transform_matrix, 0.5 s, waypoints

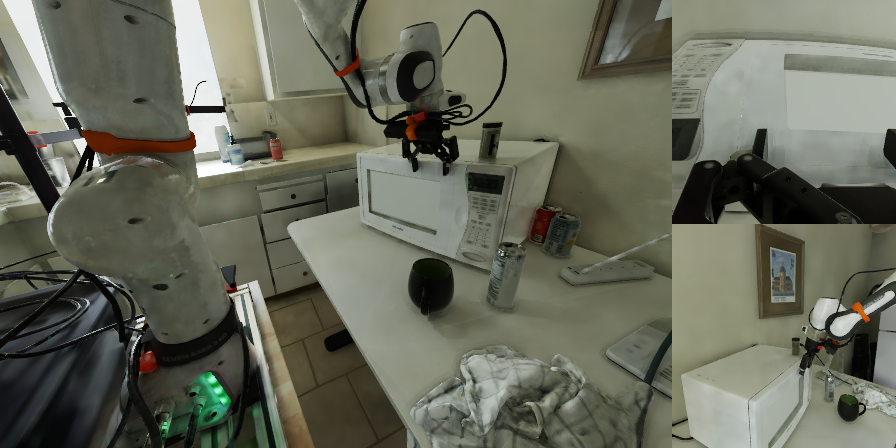R 631 156 277, 26 8 -96, -31 95 0, 89. Camera 96 -384 469, 35 84 -42, 90 -42 -9
matrix: -0.915 -0.309 0.258 0.631 -0.298 0.951 0.082 0.156 -0.271 -0.002 -0.963 0.277; gripper: 0.089

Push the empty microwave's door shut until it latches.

matrix: -0.915 -0.320 0.247 0.618 -0.310 0.947 0.080 0.140 -0.260 -0.003 -0.966 0.332
